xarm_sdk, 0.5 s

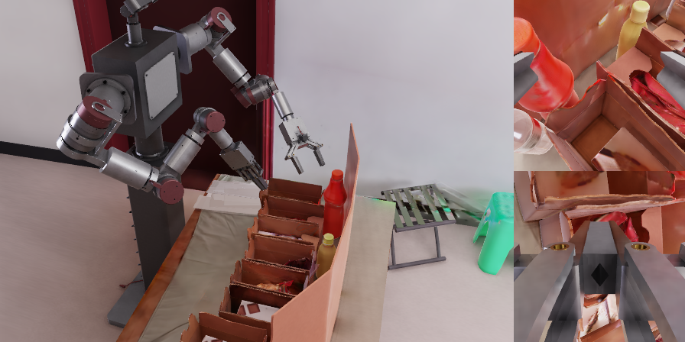R 393 -2 262, 50 25 -83, 86 -5 51, 0. L 549 94 302, 60 -47 -65, -61 -79 1, 82. Camera 903 -1478 1393, -28 78 -56, 94 34 0
right.set_servo_cartesian([393.4, -1.7, 262.2, 148.6, -13.8, 94.7])
right.set_gripper_position(0)
left.set_servo_cartesian([549.5, 93.9, 301.9, 179.4, -49.8, -37.4])
left.set_gripper_position(847)

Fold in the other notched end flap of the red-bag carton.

right.set_servo_cartesian([375.4, -1.8, 234.1, 148.5, -13.7, 94.5])
left.set_servo_cartesian([549.4, 94.0, 301.8, 179.5, -49.8, -37.6])
